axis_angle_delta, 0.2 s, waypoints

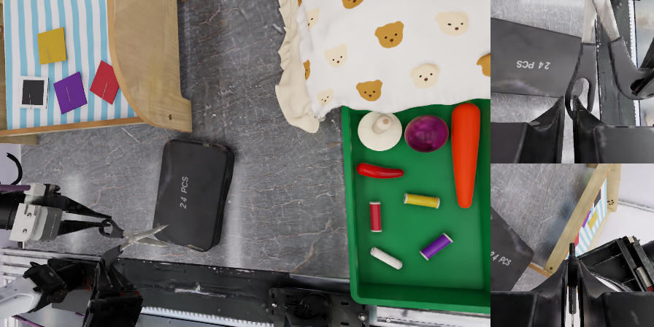R 110 32 242, 32 80 -51, 21 46 86, 10. L 196 46 226, -19 -76 -63, -97 3 25, 7. Camera 301 -349 675, -1 29 -96, 1 -96 -29

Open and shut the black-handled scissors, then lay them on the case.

right position: 1.3 0.3 -0.2; rotation: -0.16 -0.32 -0.93 9.0; gripper: 0.1
left position: -0.1 -0.4 0.3; rotation: -0.70 -0.34 -0.63 1.5; gripper: 0.0
